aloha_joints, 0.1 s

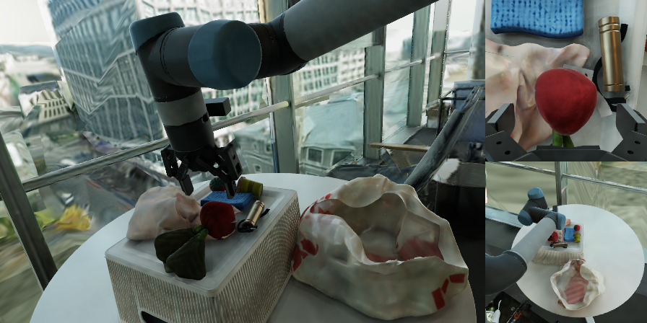R joints -168 -66 83 -111 -101 68, 631 221 245, 10 -17 -98, -84 -55 1, 85. Camera 170 422 471, 81 -49 -33, -55 -82 -12
[-2.935, -1.157, 1.445, -1.929, -1.764, 1.193, 1.00]

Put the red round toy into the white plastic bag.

[-2.945, -1.136, 1.494, -2.000, -1.763, 1.182, 1.00]
